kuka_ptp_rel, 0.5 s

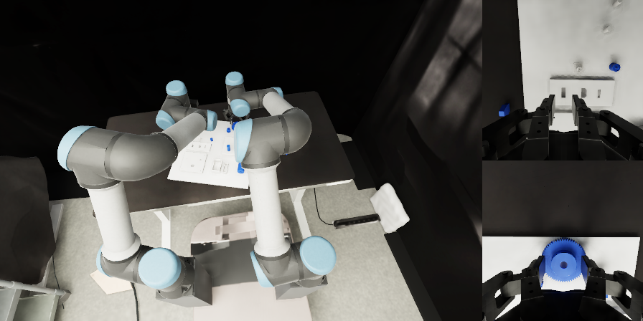R joints -173 -45 75 -119 -90 19, 721 -32 40, 0 0 -100, -21 -98 0, 44. L joints -197 -64 98 -124 -90 -5, 623 199 94, 0 0 -100, -21 -98 0, 22. Camera -170 -14 1076, 53 -2 -85, -7 -100 -2

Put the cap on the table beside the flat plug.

R: PTP_REL {A1 0.05, A2 0.02, A3 0.01, A4 -0.16, A5 0.00, A6 0.04}
R: GRIP(0.0)
L: PTP_REL {A1 -3.11, A2 3.94, A3 -1.56, A4 -2.37, A5 0.00, A6 -3.11}
L: GRIP(22.4)
